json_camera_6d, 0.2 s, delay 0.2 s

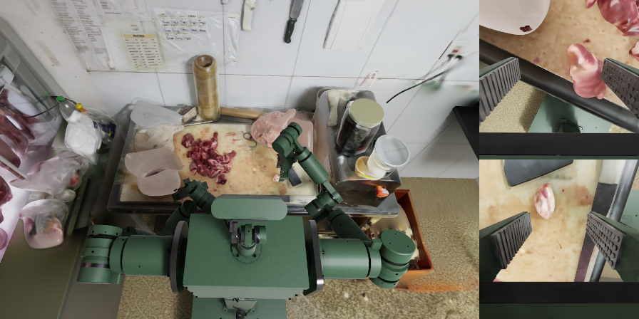R 190 64 1335, -3 51 86, 9 86 -50, 62. L -224 150 1295, -17 17 97, 91 -35 22, 85. Camera 1309, 2 -52 -86
{"right": {"position": [0.190, 0.064, 1.335], "rotation": [0.995, -0.067, 0.073, 0.094, 0.861, -0.501], "gripper": 0.062}, "left": {"position": [-0.224, 0.150, 1.295], "rotation": [-0.372, -0.923, 0.092, 0.912, -0.345, 0.223], "gripper": 0.085}}

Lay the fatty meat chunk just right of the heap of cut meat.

{"right": {"position": [0.190, 0.064, 1.335], "rotation": [0.995, -0.067, 0.072, 0.094, 0.860, -0.501], "gripper": 0.064}, "left": {"position": [-0.161, 0.167, 1.313], "rotation": [-0.470, -0.882, 0.043, 0.854, -0.442, 0.276], "gripper": 0.085}}
